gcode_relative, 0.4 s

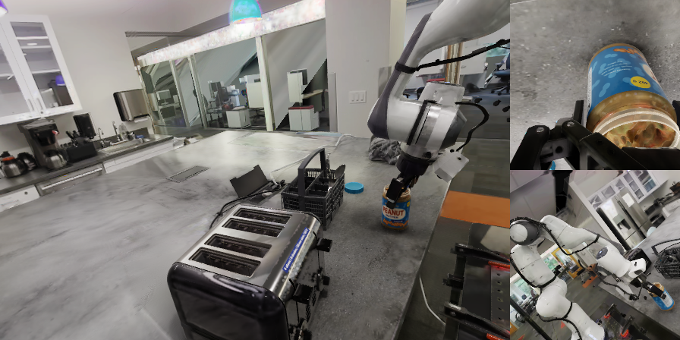R 368 -199 81, 25 -4 -97, 20 98 1, 83. Camera 222 571 502, 62 -70 -35, -77 -62 -14

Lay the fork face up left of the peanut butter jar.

G91 G1 X-8.7 Y1.8 Z39.5 A-0.5 B0.0 C-0.4 S87.6
